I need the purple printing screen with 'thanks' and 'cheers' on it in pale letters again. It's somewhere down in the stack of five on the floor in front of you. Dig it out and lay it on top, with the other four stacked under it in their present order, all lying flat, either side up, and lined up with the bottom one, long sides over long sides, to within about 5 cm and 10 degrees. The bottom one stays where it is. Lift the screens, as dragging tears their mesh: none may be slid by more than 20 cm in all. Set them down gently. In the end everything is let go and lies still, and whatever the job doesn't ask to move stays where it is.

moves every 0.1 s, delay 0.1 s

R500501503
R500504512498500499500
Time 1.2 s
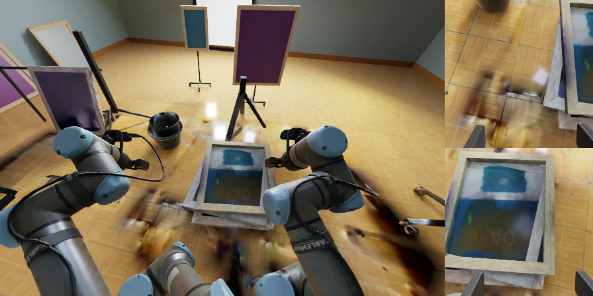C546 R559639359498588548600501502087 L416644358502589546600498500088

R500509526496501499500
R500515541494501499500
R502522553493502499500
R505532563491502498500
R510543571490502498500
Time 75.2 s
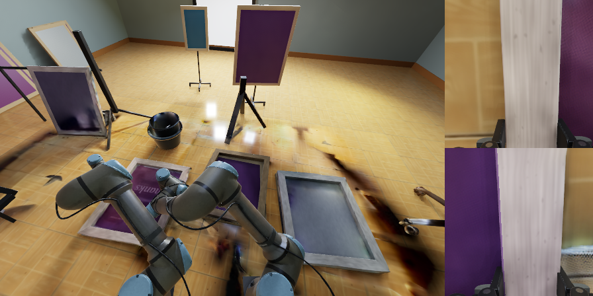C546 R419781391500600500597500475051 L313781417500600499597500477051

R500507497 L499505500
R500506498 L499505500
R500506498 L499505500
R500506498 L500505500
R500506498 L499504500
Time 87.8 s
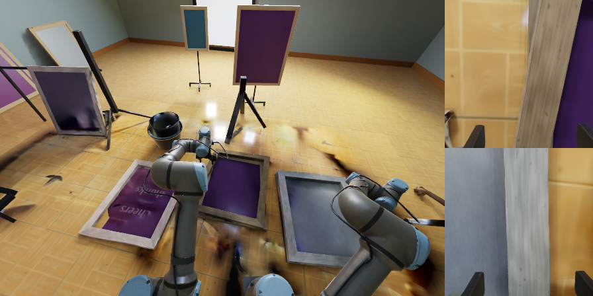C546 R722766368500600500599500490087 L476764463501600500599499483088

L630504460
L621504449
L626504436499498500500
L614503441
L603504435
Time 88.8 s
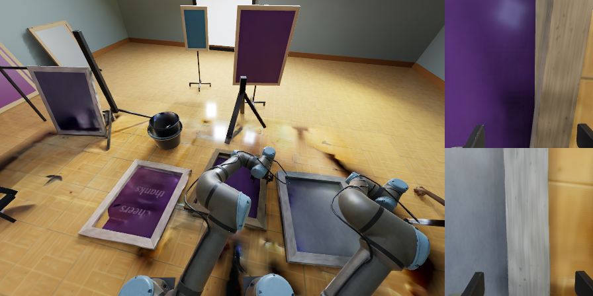C546 R722766368500600500599500490087 L576765416501600500599499486088

L577504410
L558503425
L541503443
L524503464
L511503484
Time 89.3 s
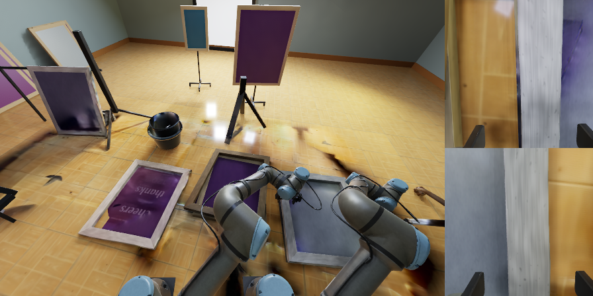C546 R722766368500600500599500490087 L607765382500600500599500488088

L503503494
L501503498
L501503498
L500503498
L500503498
L500502499
hold
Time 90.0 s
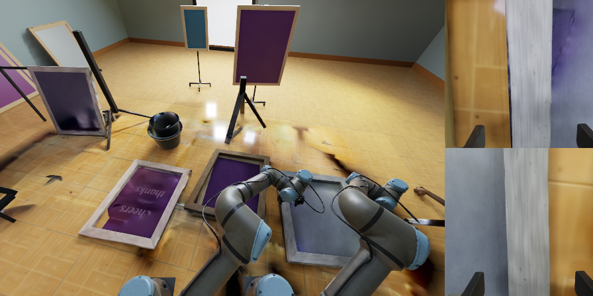C546 R722766368500600500599500490087 L608765380500600500599500488088

hold
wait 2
R500505500500499500493 L501506499500499500494
R501511500501498500493 L501512498500499500494
R501516500501498500494 L502517497500498500494
R500516499 L502515497
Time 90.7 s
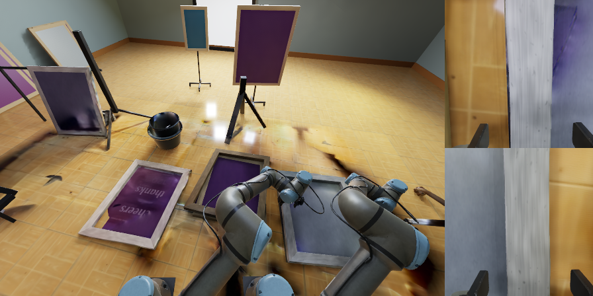C546 R723768368500600500600500491080 L609768379500600500599500488082

R499515499500499500491 L501515498499499500490
R499515500500499500491 L501513499500500500491
R500515500500499500491 L500513500500500499492
R500513500 L499512501
R500509500 L499511500
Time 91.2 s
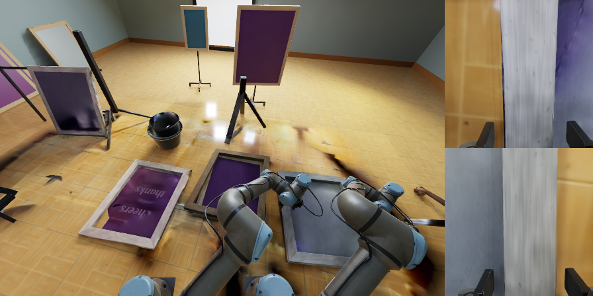C546 R723774368500600500600500492071 L609774378500600500599500489072

R500506500500500500495 L499508501500500501496
R500505500500500500495 L499506502
R500504500500500500487 L499503502500500500487
R501502500500500500491 L500501501500500500491
R500501500500500500481 L500499500500500500481
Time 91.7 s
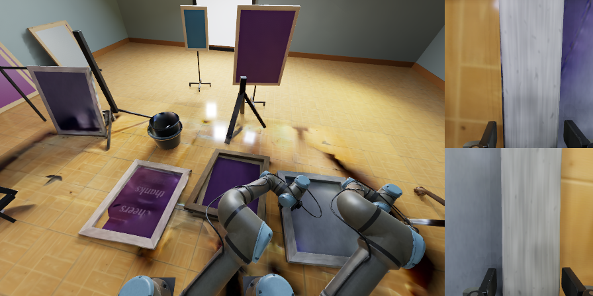C546 R723777368500600501600500492062 L609777378500600500599500489064

R500500500500500500489 L499497501500500500489
R500498500500500500477 L499498501500500500477
R499497500500500501483 L500497500500500500485
R499496500500500501460 L500495500500500500460
R500495501500500500460 L500494501500500500460
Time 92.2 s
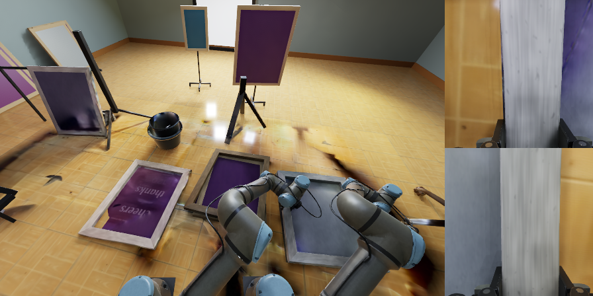C546 R723777367500600500600500492051 L609777378500600499599500489051

R501489502500500500460 L501488501500500499460
R501483502 L501482501
R501478502 L502478502
R501478502 L501478502
R501485502 L501485502
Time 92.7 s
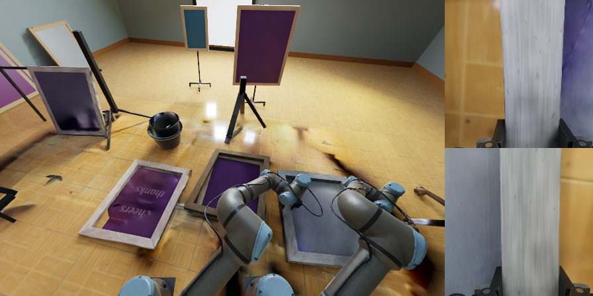C546 R723772367499600500600501492051 L609773378500600499599500489051

R501491502 L501490502
R501497502 L501496502
R501497502 L501496502
R501497502 L501496502
R501497502 L501496502
R500497501 L501497501
R500498501 L501497501
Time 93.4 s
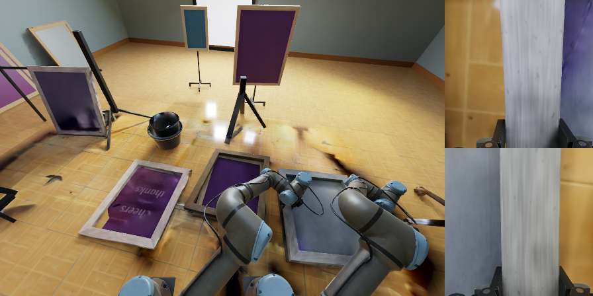C546 R723770368499600500600501492051 L609770378500600499599500489051

hold
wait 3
R498496500 L498495501
R495490501 L496489502
R493485502 L494485503
R494485502 L494486503
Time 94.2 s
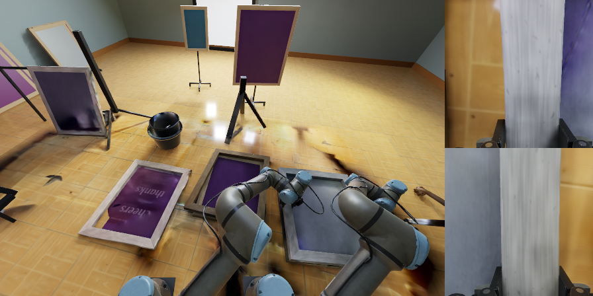C546 R722767368500600500600500492051 L608767379500600499599499489051

R491489503 L491490504
R487492504 L488492505
R485493505 L485494507
R485493505 L485494507
R486494505 L487495507
